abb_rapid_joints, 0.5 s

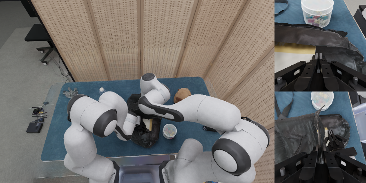R joints 65 -25 -35 -145 -16 118 104, 345 -70 245, -8 -5 -100, -95 31 6, 7. L joints -17 14 -18 -153 -103 144 112, 276 -65 35, -9 -70 -71, -100 7 5, 1. Camera -115 -6 1145, 57 1 -82, 0 -100 -2
T_ROB_R: MoveAbsJ [64.8,-25.3,-35.3,-145.3,-15.9,117.6,103.7], vmax, fine, tool0;
T_ROB_R: g_MoveTo 6.9;
T_ROB_L: MoveAbsJ [-17.5,13.8,-18.1,-152.5,-103.5,144.3,112.3], vmax, fine, tool0;
T_ROB_L: g_MoveTo 1.3;

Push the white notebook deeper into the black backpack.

T_ROB_R: g_MoveTo 0.0;
T_ROB_L: MoveAbsJ [-16.8,15.2,-17.1,-150.9,-101.2,144.6,111.8], vmax, fine, tool0;
T_ROB_L: g_MoveTo 0.2;
